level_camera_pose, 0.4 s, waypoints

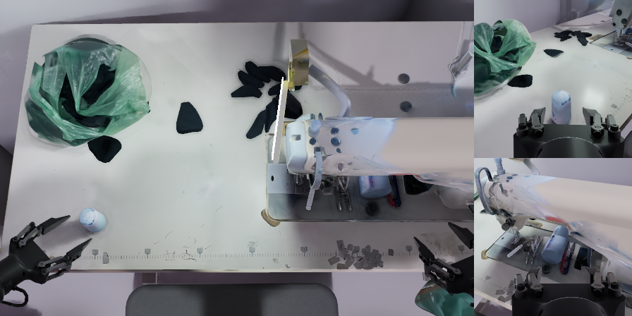R 332 949 191, -30 61 73, 93 0 38, 66. L -294 1033 214, 59 52 61, 72 -1 -69, 62. Camera 1091, 0 95 32, 100 0 0
R583737298470561573593500538066 L427758304559552561572499431062

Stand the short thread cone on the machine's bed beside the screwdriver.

R583737298471561574593500536067 L431762310559552562572500431062
